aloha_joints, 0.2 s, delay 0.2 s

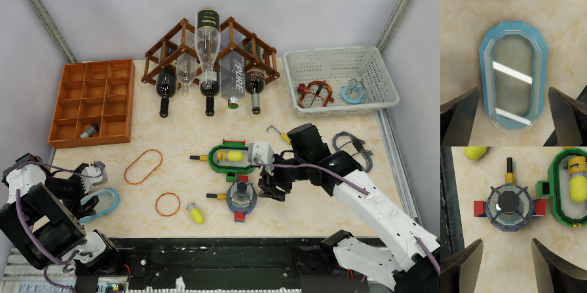R joints 30 58 47 -43 -37 -41, 176 -114 157, 11 76 -64, 99 -14 1, 54. L joints 42 79 45 -65 30 108, 173 387 51, 22 -45 -86, -90 -44 0, 78. Camera -153 -37 957, 48 4 -87, 0 -100 -4
[0.725, 1.376, 0.783, -1.129, 0.517, 1.888, 0.88, 0.529, 1.021, 0.824, -0.744, -0.638, -0.719, 0.61]

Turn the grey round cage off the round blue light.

[0.624, 1.272, 0.860, -1.319, 0.574, 1.863, 0.88, 0.528, 1.021, 0.824, -0.744, -0.638, -0.719, 0.61]
